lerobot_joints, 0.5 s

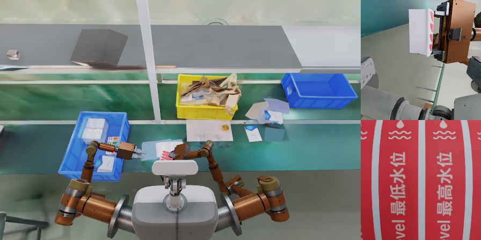R joints 147 -99 -101 -109 36 100 -25, 318 40 195, 15 70 -69, 97 -22 -1, 78. L joints 48 83 -93 -117 -81 91 -47, 327 192 248, -9 -94 -33, -4 -33 94, 77. Camera -162 -3 1380, 55 -3 -84, -2 -100 2
{"right_j1.pos": 147.0, "right_j2.pos": -98.9, "right_j3.pos": -101.0, "right_j4.pos": -108.9, "right_j5.pos": 36.1, "right_j6.pos": 100.4, "right_j7.pos": -24.7, "right_grip.pos": 92, "left_j1.pos": 47.6, "left_j2.pos": 82.6, "left_j3.pos": -93.1, "left_j4.pos": -117.5, "left_j5.pos": -81.4, "left_j6.pos": 90.9, "left_j7.pos": -46.6, "left_grip.pos": 91}

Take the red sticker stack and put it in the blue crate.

{"right_j1.pos": 154.4, "right_j2.pos": -103.8, "right_j3.pos": -106.1, "right_j4.pos": -101.3, "right_j5.pos": 34.1, "right_j6.pos": 97.9, "right_j7.pos": -21.9, "right_grip.pos": 43, "left_j1.pos": 48.1, "left_j2.pos": 82.8, "left_j3.pos": -92.6, "left_j4.pos": -117.8, "left_j5.pos": -81.2, "left_j6.pos": 90.7, "left_j7.pos": -46.5, "left_grip.pos": 91}
